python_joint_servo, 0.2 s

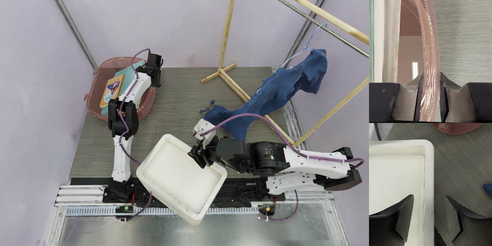R joints 86 61 72 -39 29 13, 95 -2 315, 53 74 -41, 82 -57 2, 49. L joints -14 133 121 -41 -15 -5, 560 203 102, 62 11 -77, -3 -99 -16, 18. Camera -171 22 956, 49 1 -87, -1 -100 -2
right.servo_j([1.503, 1.072, 1.259, -0.676, 0.500, 0.232])
right.gripper.move(0.049)
left.servo_j([-0.252, 2.315, 2.107, -0.715, -0.270, -0.085])
left.gripper.move(0.018)

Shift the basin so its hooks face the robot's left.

right.gripper.move(0.050)
left.servo_j([-0.253, 2.336, 2.128, -0.726, -0.314, -0.118])
left.gripper.move(0.000)
